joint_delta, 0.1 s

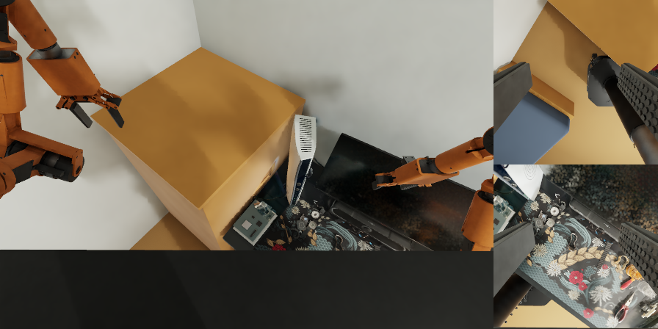R joints 122 -67 -84 -116 29 134 8, 374 -399 429, 25 1 -97, 0 -100 -1, 71. L joints -141 -81 114 -109 -50 147 -54, 459 362 600, -1 -1 -100, 0 -100 1, 73. Torso joints 210. Base. Camera 56 -1 1039, 54 1 -84, 1 -100 -1

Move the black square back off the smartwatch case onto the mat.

B507500512
